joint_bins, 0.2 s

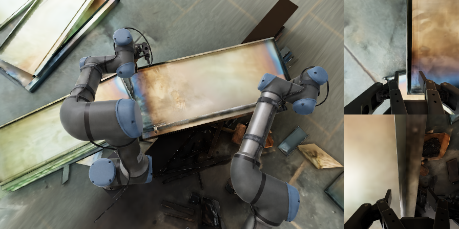R joints -71 -147 -35 -100 106 48, 765 -52 302, -29 19 -94, -53 -85 -1, 71. L joints -41 -107 -112 -50 87 80, 459 566 258, 4 -2 -100, -53 -85 -1, 40. Camera 165 15 1511, 19 18 -97, 70 -72 0

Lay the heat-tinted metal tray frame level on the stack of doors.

128 128 127 129 128 128 205 128 127 128 129 128 128 117
